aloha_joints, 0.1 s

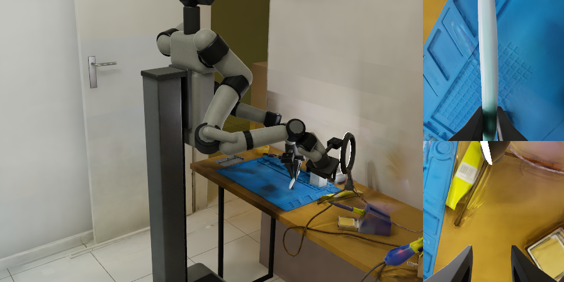R joints 50 25 56 -137 8 50 -53, 291 -452 145, 59 4 -80, 7 -100 0, 30. L joints -9 -13 -66 -67 -70 3 -71, 328 -260 66, -10 -25 -96, -51 85 -16, 10. Torso joints 720. Base. Camera -982 -1382 837, 59 73 -34, 78 -62 0
[-0.156, -0.225, -1.154, -1.174, -1.218, 0.055, -1.231, 0.11, 0.879, 0.444, 0.982, -2.391, 0.135, 0.879, -0.919, 0.33, 0.720, 0.000, 0.000, 0.000]

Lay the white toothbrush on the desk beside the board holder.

[-0.187, -0.126, -1.161, -1.265, -1.186, 0.031, -1.249, 0.00, 0.879, 0.444, 0.982, -2.391, 0.135, 0.879, -0.919, 0.34, 0.720, 0.000, 0.000, 0.000]
